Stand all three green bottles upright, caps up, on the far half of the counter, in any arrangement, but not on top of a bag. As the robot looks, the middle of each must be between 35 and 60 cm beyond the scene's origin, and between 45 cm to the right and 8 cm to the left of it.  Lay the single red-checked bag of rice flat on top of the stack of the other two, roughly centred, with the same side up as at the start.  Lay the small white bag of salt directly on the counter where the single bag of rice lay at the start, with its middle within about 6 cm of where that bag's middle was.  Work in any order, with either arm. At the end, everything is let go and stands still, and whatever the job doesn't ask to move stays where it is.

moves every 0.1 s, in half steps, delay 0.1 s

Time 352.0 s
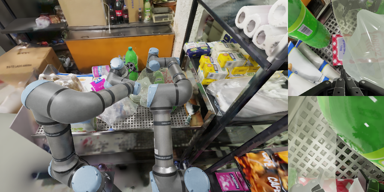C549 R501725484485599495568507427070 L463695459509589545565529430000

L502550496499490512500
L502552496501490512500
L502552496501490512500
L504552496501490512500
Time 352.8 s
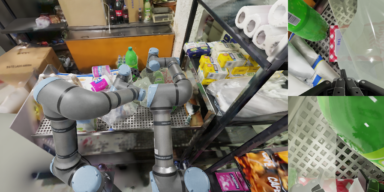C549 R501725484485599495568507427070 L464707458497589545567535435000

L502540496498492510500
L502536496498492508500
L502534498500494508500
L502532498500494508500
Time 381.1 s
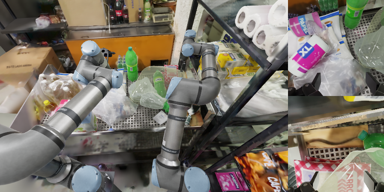C549 R573692492499600507491506401087 L436655426502591543600503491087

L472510463500486496500
L485506481500492498500
L491504488
L496502494
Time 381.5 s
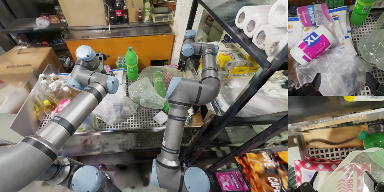C549 R573692492499600507491506401087 L432656420500591542600500499087

L496500496
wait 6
R496500496
R487500489500496500500
R473500477500492500500
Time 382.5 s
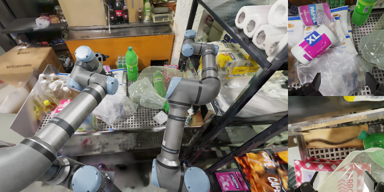C549 R573692492499600506491506401087 L431656420500591542600500500087

R456496460500486498500
R437494441500480498500
R420496419500474498500
R405500398498468498500
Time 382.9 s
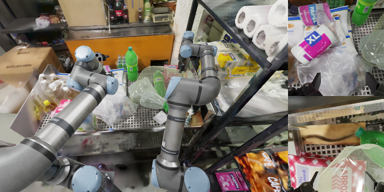C549 R569693488499600506496506400087 L431656420500591542600500499087

R394504375498464498500
R385510353498460498500
R378518329498458498500
R378526309498456498500
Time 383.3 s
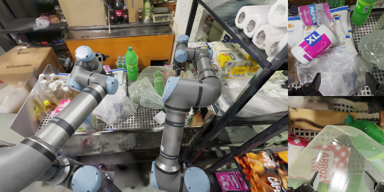C549 R557693474499600505510505401087 L431656420500591542600500499087

R377534291496454498500
R382542275496452496500
R388550265496452496500
R418540317498464498500
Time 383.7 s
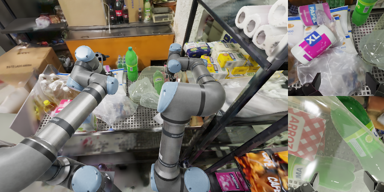C549 R542697450499600503529503404087 L431656420500591542600500499087

R426544315498466498500
R432548313498466498500
R433554301498466498500
R437558299498466498500
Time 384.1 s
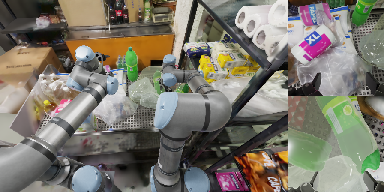C549 R532703427499600501543501410087 L431656420500591542600500499087

R445558306498468498500
R456552328498470498500
R466544357498476500500
R475532395500482500500
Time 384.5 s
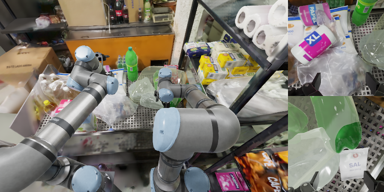C549 R525710404500600500555500416087 L431656420500591542600500499087

R485520433500488500500
R490512460500494500500
R495506480
R498502490
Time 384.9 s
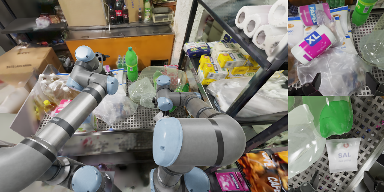C549 R523713394500600500560500420087 L431656420500591542600500499087

R498500496
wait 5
R502512500
R502524498
R502536498
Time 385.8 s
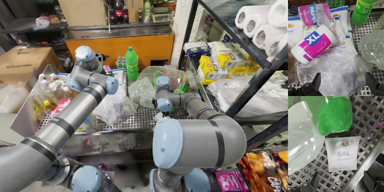C549 R522713393500600500560500420087 L431656420500591542600500499087

R502544498
R502550498
R502550498
R502550496500498500500
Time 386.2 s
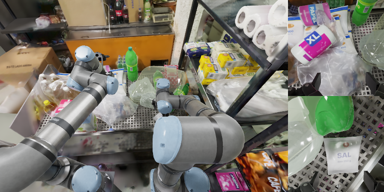C549 R522718393500600500560500420087 L431656420500591542600500499087

R502548496
R500540496
R500538498
R500534498
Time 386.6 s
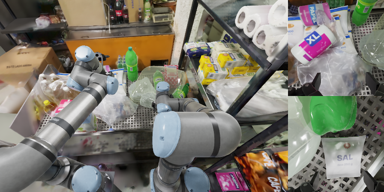C549 R522723392500600500561500421087 L431656420500591542600500499087

R500534500
R502532498
R502530498
R502528498
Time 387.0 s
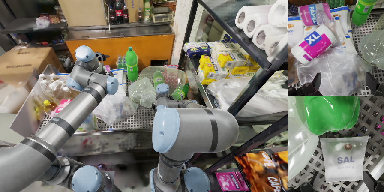C549 R522727392500600500561500421087 L431656420500591542600500499087

R502526500
R500524500
R500522500
R500520500
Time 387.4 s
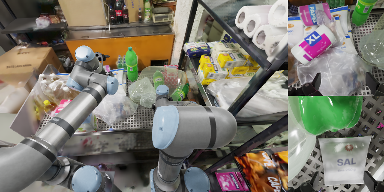C549 R522730392500600500561500421087 L431656420500591542600500499087

R500518498
R502516498
R502514498
R502514498
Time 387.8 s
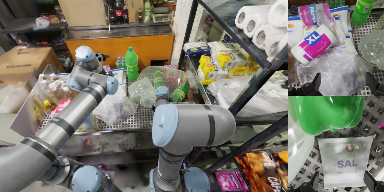C549 R522732392500600500561500421087 L431656420500591542600500499087

R502514500
R500512500
R500512500
R500512500
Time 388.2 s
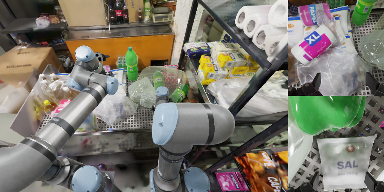C549 R522733392500600500561500421087 L431656420500591542600500499087

R500512500
R502512500
R502512498
R502510498
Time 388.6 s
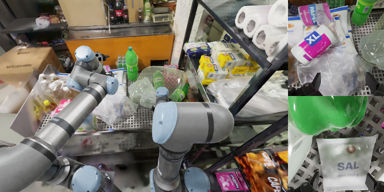C549 R522734392500600500561500421087 L431656420500591542600500499087

R502510498
R500510500
R500510500
R500508500
